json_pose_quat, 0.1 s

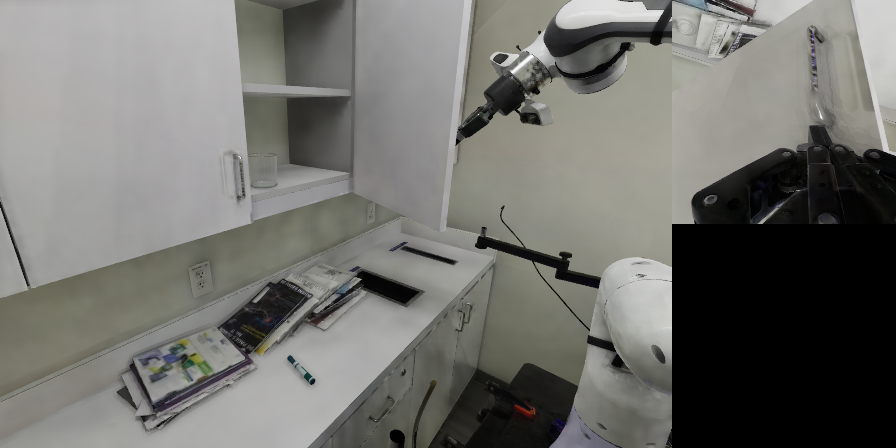R 409 -166 684, 59 36 -73, -52 85 -1, 0. Camera 28 595 760, 67 -66 -33, -70 -71 0
{"arm": {"position": [0.409, -0.166, 0.684], "rotation": [0.357, -0.253, 0.894, 0.097], "gripper": 0.000}}

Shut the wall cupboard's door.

{"arm": {"position": [0.425, -0.151, 0.687], "rotation": [0.356, -0.240, 0.898, 0.096]}}
